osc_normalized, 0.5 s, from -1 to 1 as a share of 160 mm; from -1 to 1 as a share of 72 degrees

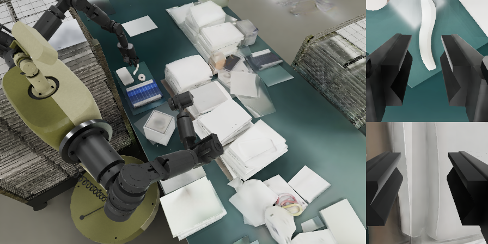R 569 -37 125, 57 31 -76, 82 -24 51, 34. L 544 451 84, 18 12 -98, -55 84 1, 23. Camera -12 -624 1235, 36 38 -85, 73 -69 0

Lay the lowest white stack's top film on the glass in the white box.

[0.018, 0.013, -0.050, -0.002, 0.010, 0.003, 0.05, 0.000, 0.000, 0.000, 0.000, 0.000, 0.000, 0.37]
